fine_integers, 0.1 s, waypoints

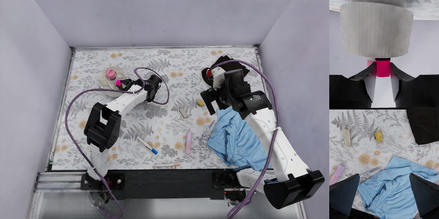R 319 -215 191, 54 18 -82, 49 -86 12, 93. L 448 230 113, 47 71 -52, -86 50 -9, 25. Camera 4 9 896, 37 0 -93, -1 -100 -1
31945,-21487,19142,-28583,-8104,-9194,9303,44776,23008,11313,-11268,18507,5118,2456

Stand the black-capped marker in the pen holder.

31961,-21468,19177,-28574,-8116,-9216,9302,44918,23283,11068,-11309,18441,5233,0
